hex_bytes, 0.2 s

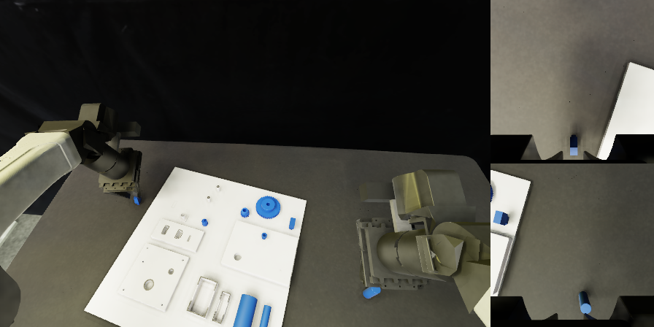R 212 471 116, 1 94 34, 100 1 -3, 31. L -299 528 328, 0 94 33, 100 -1 1, 24. Camera 569, -2 78 63, 100 3 0

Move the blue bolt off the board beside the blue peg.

8A36CC83F85481076397A80681C79D7FC7FC80BABC
